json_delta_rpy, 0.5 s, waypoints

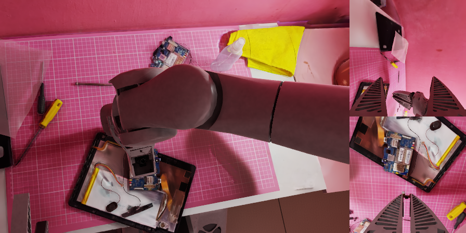R 517 82 44, 17 1 -99, -7 100 0, 16. L 360 254 180, 93 -2 -36, 36 -1 93, 119. Camera 370 124 739, 21 -21 -96, -16 -97 18

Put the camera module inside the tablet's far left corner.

{"right": {"position": {"x": -37.8, "y": 34.2, "z": 4.5}, "rotation": {"roll": 0.0, "pitch": -0.1, "yaw": 0.1}, "grip": 0.11}}
